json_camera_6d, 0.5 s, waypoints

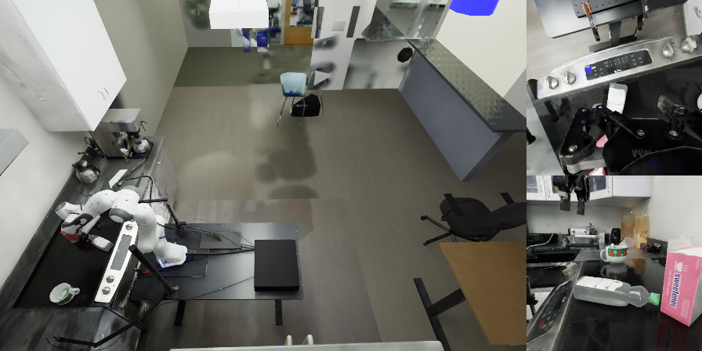R -1169 420 1821, 16 68 72, -26 73 -63, 89. Camera 1877, 0 -66 -75
{"arm": {"position": [-1.169, 0.420, 1.821], "rotation": [0.954, 0.086, -0.287, -0.256, 0.730, -0.633], "gripper": 0.089}}

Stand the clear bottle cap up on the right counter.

{"arm": {"position": [-1.287, 0.438, 1.946], "rotation": [0.896, 0.189, -0.401, -0.414, 0.683, -0.602], "gripper": 0.089}}
